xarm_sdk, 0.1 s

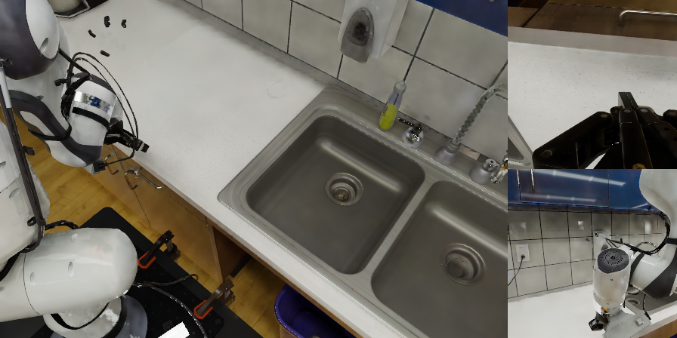R 354 289 251, 45 -17 -87, -1 98 -20, 0. Camera 37 -351 1098, 44 36 -83, 63 -78 0
arm.set_servo_cartesian([353.9, 288.8, 251.4, -167.3, 26.4, -174.0])
arm.set_gripper_position(0)

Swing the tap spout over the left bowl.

arm.set_servo_cartesian([339.4, 247.6, 261.6, -169.7, 25.0, -176.4])
arm.set_gripper_position(1)
